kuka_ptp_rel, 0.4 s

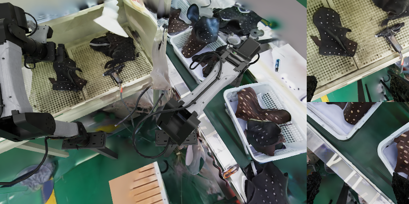R joints -47 69 73 -67 -9 -21, 210 -413 293, 42 -21 -88, -42 -91 2, 94. L joints 12 77 98 -85 5 9, 273 272 368, 44 0 -90, 1 -100 0, 94. Camera -174 -110 880, 42 -1 -91, -4 -100 0

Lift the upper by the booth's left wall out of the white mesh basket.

R: PTP_REL {A1 -7.82, A2 1.41, A3 -4.03, A4 6.46, A5 -0.98, A6 -1.00}
